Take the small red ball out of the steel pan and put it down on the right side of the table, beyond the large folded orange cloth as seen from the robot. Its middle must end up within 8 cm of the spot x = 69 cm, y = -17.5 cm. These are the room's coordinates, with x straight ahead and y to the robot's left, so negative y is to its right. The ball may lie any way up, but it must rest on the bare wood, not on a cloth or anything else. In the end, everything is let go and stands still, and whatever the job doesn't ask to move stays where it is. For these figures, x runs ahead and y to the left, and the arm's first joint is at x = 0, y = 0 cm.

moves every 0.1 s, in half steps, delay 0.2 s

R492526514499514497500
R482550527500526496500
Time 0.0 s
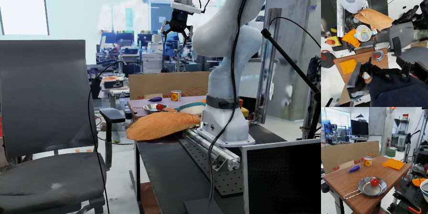C517 R513520553481598490402480490088e564433448

R481556529500528496500
R476570536499534493500
R473576539499540493500
R476564536500534496500
R475570535500536496493
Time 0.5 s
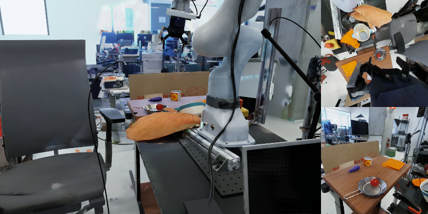C517 R511527557483598492401484503088e561431453

R473574539500540496493
R478562532500536496495
R475570533500538496500
R475576535500540496500
R481564531500536496500
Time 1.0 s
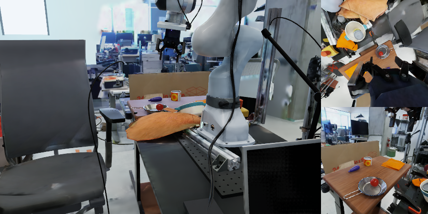C517 R507540563486599495404488524081e556429463

R481572531500538494493
R481576535500540494493
R484564532500534494495
R484572532499534491500
R483578536499538491500
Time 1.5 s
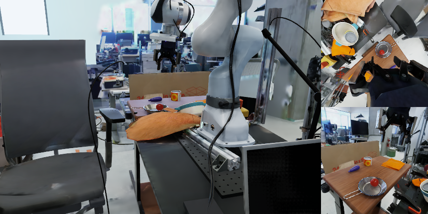C517 R503553568488599497411491545074e552428475

R483564536500534494500
R478572536500536494500
R477576540500538494500
R481566535500534494500
R479570535500534496500
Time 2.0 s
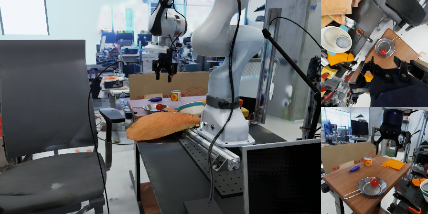C517 R501566572493600499423495563074e548430488

R480570533500534496500
R482566534500532496500
R487548527500524496500
R487542525502522496500
R490536524502520496500
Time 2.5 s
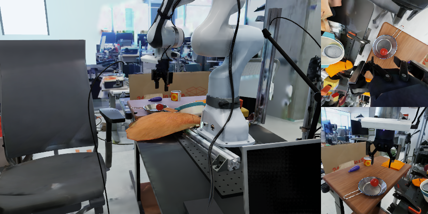C517 R499579575497600499436499577074e546434502

R491532522502518496500
R490530520501516498500
R492526518503514499500
R492524518503512499500
R495522517503512497500
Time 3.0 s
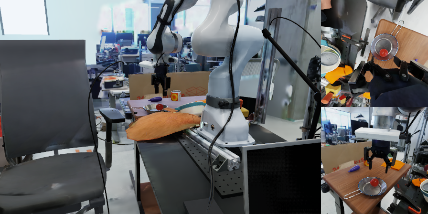C517 R498585577498600498445500583074e544437509

R495520517503510497500
R494518515503510497500
R494512515503508499500
R496506514503506499500
R496502514
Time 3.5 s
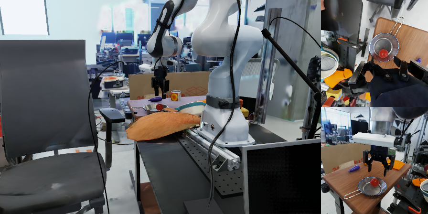C517 R497589578499600499450501587074e543439512

R499500513
R497500512
R499500508
R498502506
hold
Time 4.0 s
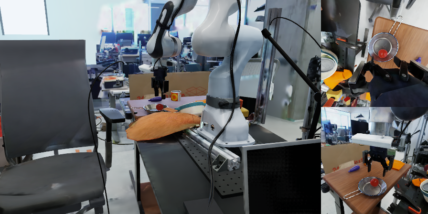C517 R497589579500600499451500587074e543440513

hold
hold
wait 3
R498516506
R495534513
R495552513
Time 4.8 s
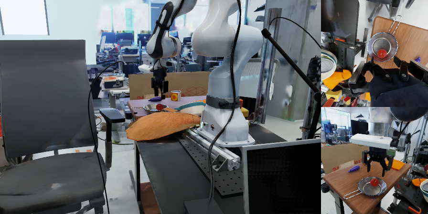C517 R497590579500600500452500588074e542441514

R494564508
R495564507
R496560505
R496546505
R496534505
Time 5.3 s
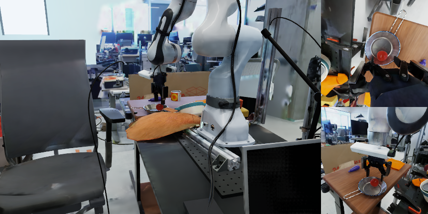C517 R497598580500600500452500588074e540445520

R497520503
R497510503
R497504501500500500460
R499500502500500500460
R499500502500500500460
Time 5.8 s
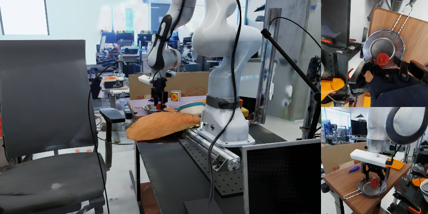C517 R496604581500600499452500588072e538449524

R500500500500500500460
R500500500500500500460
R500500500500500500460
R500500500500500500463
R500500500500500500463
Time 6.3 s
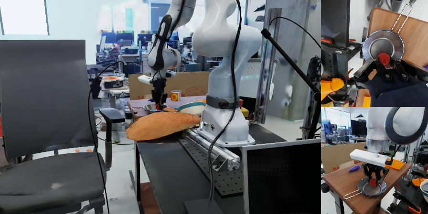C517 R496604581500600500452500588037e538449524

R500500500500500500463
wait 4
R501484498
R500468500
R506432502
R511398505
R512406498
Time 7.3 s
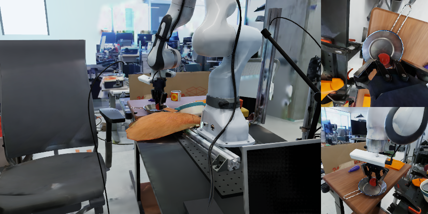C517 R496603582499600500452500588037e538448523

R512426492
R510456480
R511478474494496500490
R510488472494496500490
R509490473494498500490
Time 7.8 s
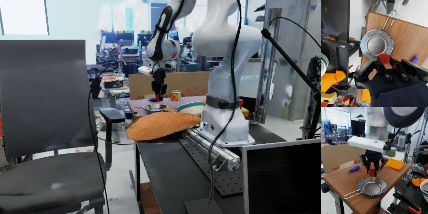C517 R496593585500600503453497588037e540443518

R508488480
R505486487
R505488493
R502494496
R500498500
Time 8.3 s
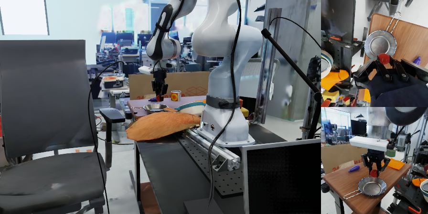C517 R497592582500600500452500588037e541442516

hold
R499504502
R498504504
R498504504
R498504504
R498504504
R498504504
R498504504
R498504504
R519502523
R540500545
R558500563
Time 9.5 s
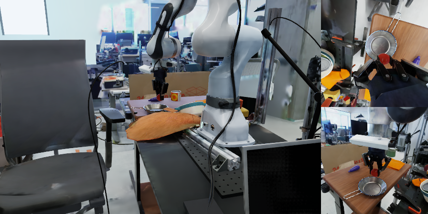C517 R498591582500600500452500588037e542441515

R568500576
R571500580
R565502577
R563502576
R562502576
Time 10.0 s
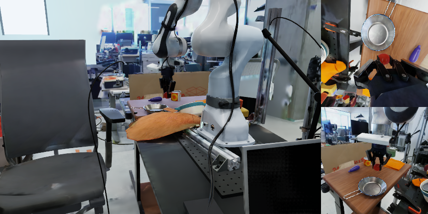C517 R509590592500600500452500588037e546442518

R562504576
R563504576
R563504578
R563506578
R564506579
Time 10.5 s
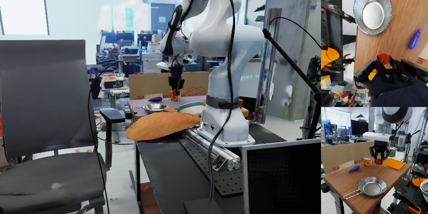C517 R522589604500600500452499588037e550445522

R564506579
R564508579
R564508579
R566508582
R566510580
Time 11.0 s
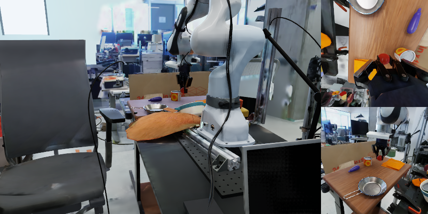C517 R534589617500600500452499588037e554449527

R566510582
R567512582
R566514582
R567516582
R567520582
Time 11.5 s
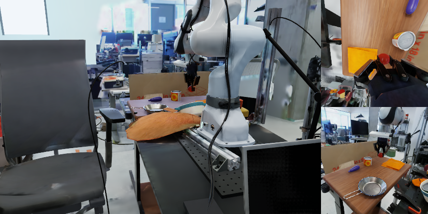C517 R547589630500600500452499588037e558455533

R567520582
R564534579
R558542574
R550546567
R541544556
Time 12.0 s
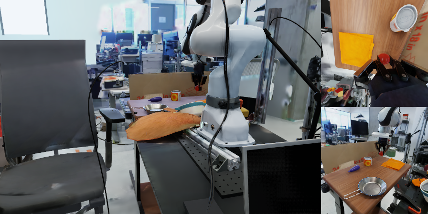C517 R559591642499600500452499588037e562463540

R528544542
R517542531
R510538522
R508532516
R508526516
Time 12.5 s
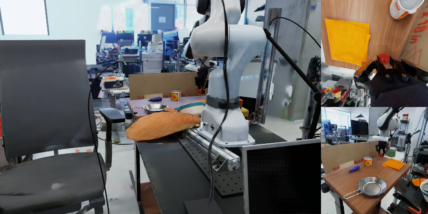C517 R565598648499600500452500588037e564472545

R509520515
R509520515
R508522512
R508522512
R508518512
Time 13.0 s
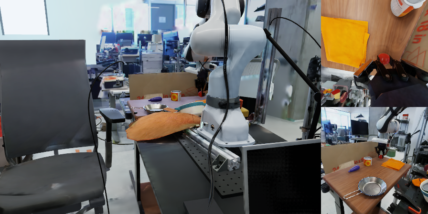C517 R565602649499600499452500588037e564475547

R508512512
R508508512
R508506512
R506506511
R503506508
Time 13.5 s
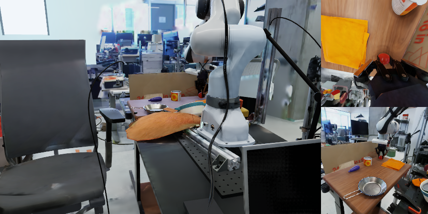C517 R565604649499600499452500588037e564477548

R500504506
R498502504
hold
hold
hold
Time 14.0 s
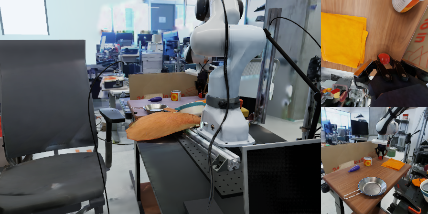C517 R566604650500600500452500587037e563478548

hold
R501500498500500500529
R501500498499500502529
R501500498499500502529
R501500498500500500521
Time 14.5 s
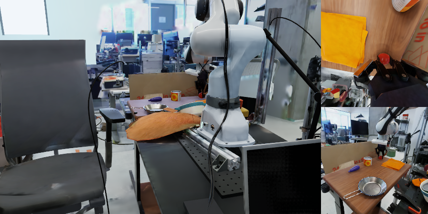C517 R566604651500600500452500588041e563478548

R501500498500500500512
hold
hold
hold
hold
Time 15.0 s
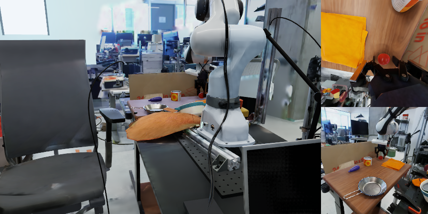C517 R566604651500600500452500588066e563477548

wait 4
R499468497
R499436497
R500388494
R500350485
R500374474
R497414466493500501500
R496460464493500501500
R494492467493500501500
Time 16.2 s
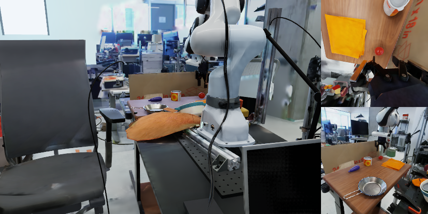C517 R567587654501600503452498588066e563471545

R495502472493500501500
R495498476495500502500
R496492483
R498488488
R499488493
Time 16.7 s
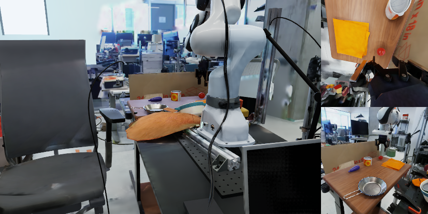C517 R566586651500600501452499588066e563467543

R500490496
R501496498
hold
R499504502
R499504502
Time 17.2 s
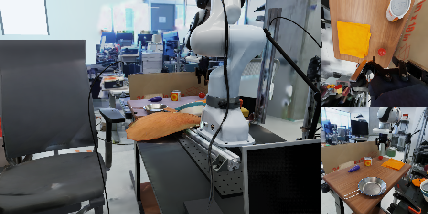C517 R566584649500600500452500588066e563466542

R498504504
R498504504
R498502504
R498502504
R498502504
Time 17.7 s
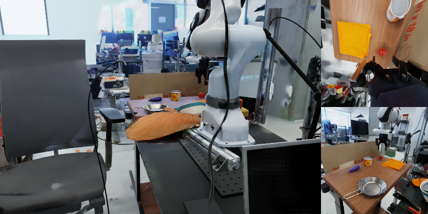C517 R566584649500600500452500588066e563466542

R498502504
R498502504
R500502504
R500502504
R500502504
